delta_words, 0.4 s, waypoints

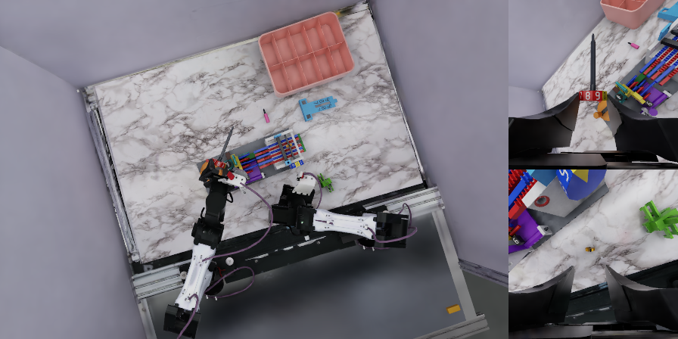R 129 1390 -30, -4 85 52, 97 15 -17, 60. L -116 1251 79, 12 35 93, 84 46 -28, 50. Camera 1462, 0 100 5, 100 0 0

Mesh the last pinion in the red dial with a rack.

R left 8 down 26 away 17 tipleft 2 close 13 L tipaway 0 close 41
